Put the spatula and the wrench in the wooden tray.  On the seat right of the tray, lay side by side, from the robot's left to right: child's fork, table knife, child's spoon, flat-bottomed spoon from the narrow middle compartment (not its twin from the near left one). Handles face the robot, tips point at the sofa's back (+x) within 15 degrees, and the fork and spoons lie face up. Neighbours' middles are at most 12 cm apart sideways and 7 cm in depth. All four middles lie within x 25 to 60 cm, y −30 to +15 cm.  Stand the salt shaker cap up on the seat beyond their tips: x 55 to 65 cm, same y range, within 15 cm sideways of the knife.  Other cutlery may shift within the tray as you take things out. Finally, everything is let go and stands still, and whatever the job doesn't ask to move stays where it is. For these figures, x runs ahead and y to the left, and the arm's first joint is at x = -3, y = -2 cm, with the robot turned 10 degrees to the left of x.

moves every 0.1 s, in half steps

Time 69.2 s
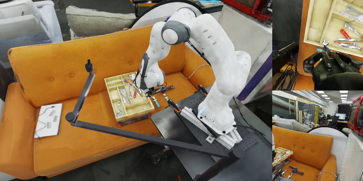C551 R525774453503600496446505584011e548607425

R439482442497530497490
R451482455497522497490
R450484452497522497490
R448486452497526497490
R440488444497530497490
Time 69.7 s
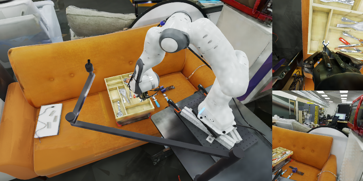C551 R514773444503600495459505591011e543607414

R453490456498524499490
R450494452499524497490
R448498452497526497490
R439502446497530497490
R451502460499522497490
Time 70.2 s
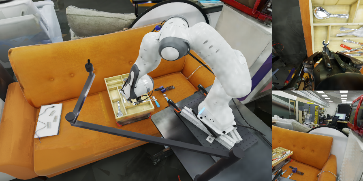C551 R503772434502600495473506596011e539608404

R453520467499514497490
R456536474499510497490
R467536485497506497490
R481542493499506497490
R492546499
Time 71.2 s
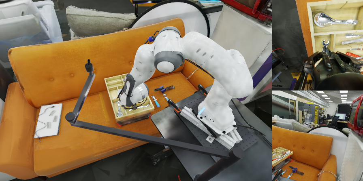C551 R496784430504600495477506597011e534619399

R494518498
R494518498
R496518499
R496520499
R498522499
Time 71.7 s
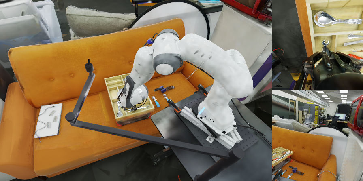C551 R496787429504600495477506597011e533622399

R498516499
R498510499
R496504500
R496502500
hold
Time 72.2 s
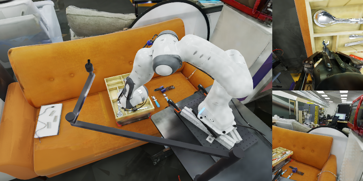C551 R496788429504600495477506597011e533624400

hold
hold
hold
hold
hold
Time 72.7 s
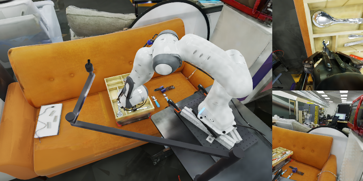C551 R496788429503600494479506598011e533624401

hold
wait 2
R503500499498498499514
R503500499498498499513
R503500499498498499513
R502500501500498500505
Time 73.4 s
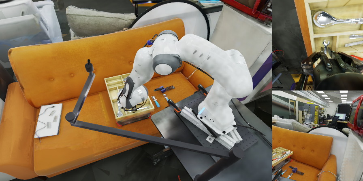C551 R496789429503600494479506597024e533624401

hold
hold
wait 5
R499458502
R498418506
R500380511
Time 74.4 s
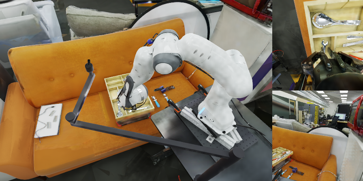C551 R494786430502600494478506597024e533622401

R511350511501496498500
R534376533501494498500
R559412547500494496500
R583454556498494495500
R574478542498494493500
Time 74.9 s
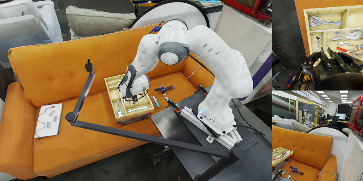C551 R498771439501600496476504597023e538609402

R572488546498494495500
R565490549499494497500
R566488556501492498500
R550486541
R552486544
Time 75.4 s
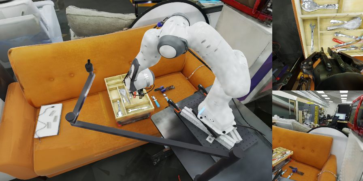C551 R509772451503600496474504596023e541609411

R552486548500494500500
R560488556500494500500
R550488543
R551488546500494500500
R552490548500492500500
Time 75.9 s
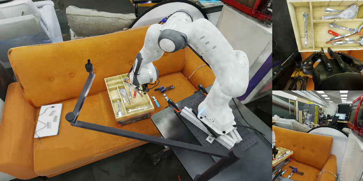C551 R518772462502600497472504596023e544609419

R558490555502492501500
R549490540500494500500
R549492545
R552494548500494500500
R557496557500492500500
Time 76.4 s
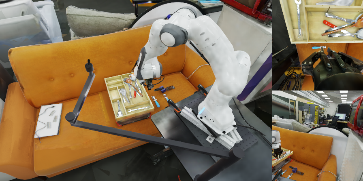C551 R527772473502600497470503595023e549609427

R543496543500494500500
R546498548500494500500
R543500554502494501500
R548502564502492501500
R536502551502494501500
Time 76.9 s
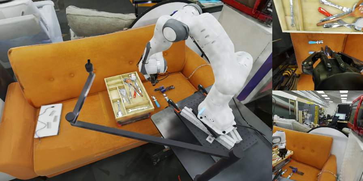C551 R537772483501600498468502595023e554609435

R541508555500494500500
R543512555500494500500
R551516563500492500500
R539514549500494500500
R542528546500494500500
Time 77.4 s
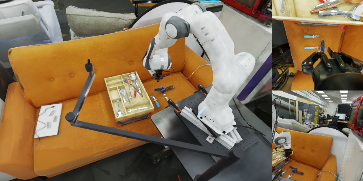C551 R546773494501600499466501594023e560611442

R543540543500492500500
R543548543500492500500
R546564537500492500500
R543572532500492500500
R535574525500494500500
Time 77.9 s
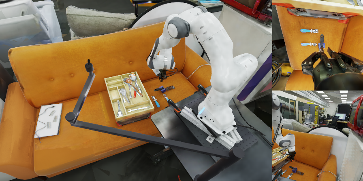C551 R555781501500600499463501593023e565618450

R521556517
R514550514503494499500
R508542512503494499500
R506538511503494499500
R507534509
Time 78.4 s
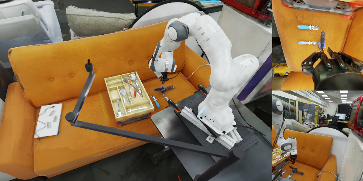C551 R559789503501600499461501592023e567625454

R507530509
R508526507
R508524507
R506524507
R506524507
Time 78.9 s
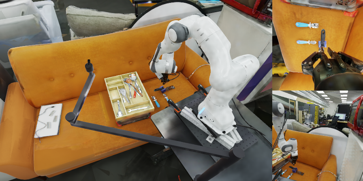C551 R561793504501600499461501592023e568629455

R504518506
R500514504
R499510504
R497506503
R497504501
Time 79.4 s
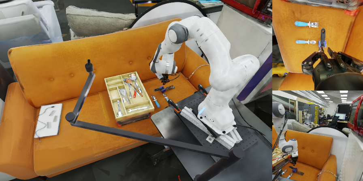C551 R562795504501600499461501592023e569630456

R497504501
R500504500
R500504500
hold
hold
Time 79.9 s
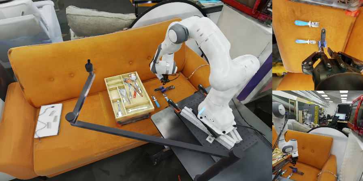C551 R562795504501600500459501591023e569631456

hold
hold
hold
hold
hold
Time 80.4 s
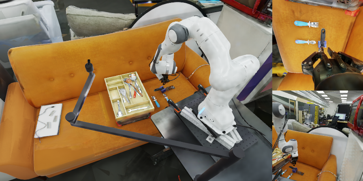C551 R561795504501600500460500592023e569631456

R501514498500500500540
R501530498500500500540
R503544499500500500540
R502554501502500501533
R503560503502502501524
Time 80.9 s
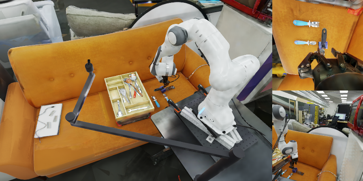C551 R562800503501600500460501592059e569636457

R502560505501502503514
R502558505499500502505
R500552506
R499544508
R495530507
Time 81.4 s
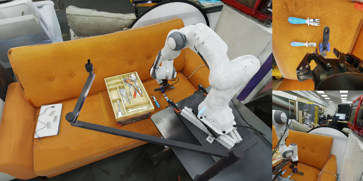C551 R562809503500600500460501592069e570644458

R495524507
R496522505
R497522503
R499524502
R499524502
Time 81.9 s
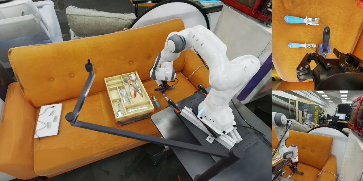C551 R562813504500600500460500592069e570648458

R499520502
R499514502
R499508502
R499506502
hold
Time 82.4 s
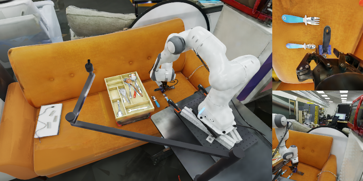C551 R562815504500600500460500592069e571650458

hold
hold
hold
hold
hold
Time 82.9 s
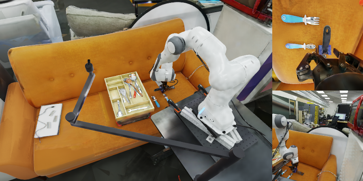C551 R562815504500600500460500592069e571651458

hold
hold
hold
R500498500500500500460
R500498500500500500460
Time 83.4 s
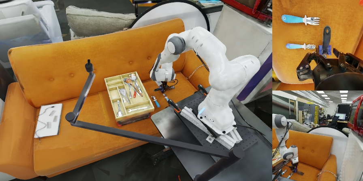C551 R562816504500600499460500592061e571651458

R500498500500500500460
R500498500500500500460
R502498501500500500460
R502498501500500500460
R502498501500500500460
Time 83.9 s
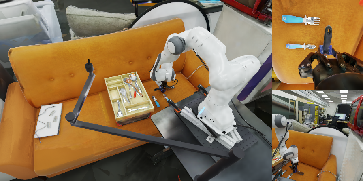C551 R562816504500600499460500592050e571651458

hold
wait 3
R500484500
R497470501
R495450507
R494432510
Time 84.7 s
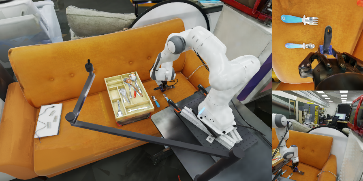C551 R561814506499600500461500592050e571649458

R492412514
R492400516
R495418507
R498442495
R502464484
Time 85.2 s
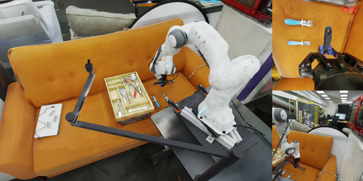C551 R560802511498600500461499592050e571640458

R504480478
R506486479
R504486484
R500486489
R498486495
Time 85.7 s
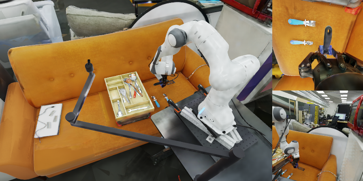C551 R560801508500600499460501591050e570638458

R498490499
R500496500
hold
R502504501
R499504502
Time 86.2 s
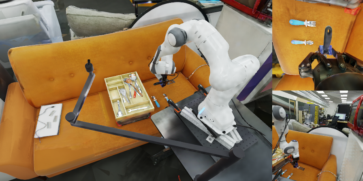C551 R560800508500600499460501592050e569636457

R499504502
R499504504
R499504504
R499504504
R499504504
R499504504
R481462495
R462420487502502501490
R443382471
R430356453500504500490
R425354428
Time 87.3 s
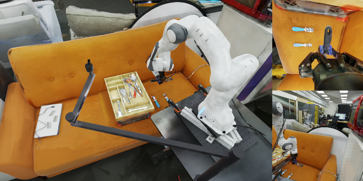C551 R551788507499600502462498592050e565626452

R428360410496504499490
R440388401494504498490
R450412403494504498490
R458430409497504497490
R479450434
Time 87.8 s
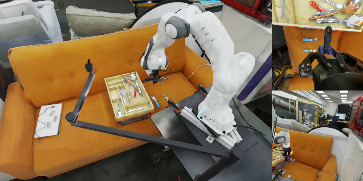C551 R537771493498600500463499593050e558610440

R476460435
R472466433
R463466425498502499490
R469470441
R465474437
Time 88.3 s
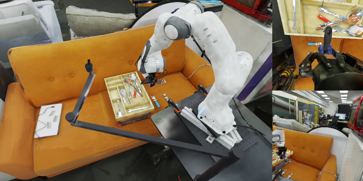C551 R530768481499600499464500593050e554605432

R462478432500504500490
R457482423
R466484437
R463484436
R462484433
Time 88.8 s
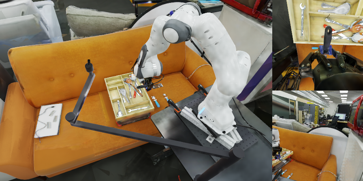C551 R522767469499600498465502594050e550604425

R454486426
R463486440
R462486438504502501490
R461486435
R454486426503504503490
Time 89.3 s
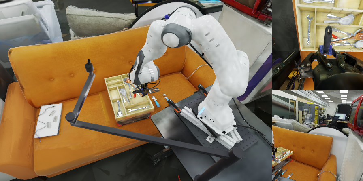C551 R514767457499600498466501594050e546603417

R463484440
R462484438
R461484435
R455486429502504501490
R464486443
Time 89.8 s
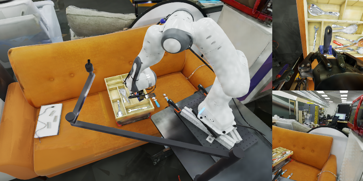C551 R506767444498600498467501594050e543603409

R461488442
R457490440
R448492435
R456492448
R451512460
